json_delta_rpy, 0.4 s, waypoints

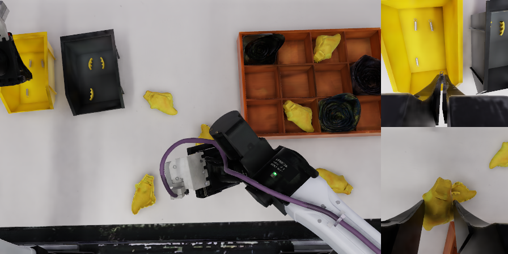R 223 -44 117, 3 58 -81, 96 21 18, 41. L 424 355 109, 46 -11 -88, 5 -99 15, 4. Camera 155 -8 863, 19 0 -98, 0 -100 0

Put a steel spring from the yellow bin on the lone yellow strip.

{"right": {"position": {"x": 30.0, "y": -40.0, "z": 20.0}, "rotation": {"roll": 2.2, "pitch": -1.5, "yaw": -0.3}, "grip": 0.00}, "left": {"position": {"x": -20.0, "y": -60.0, "z": 60.0}, "rotation": {"roll": 0.8, "pitch": -5.1, "yaw": -0.4}, "grip": 0.00}}
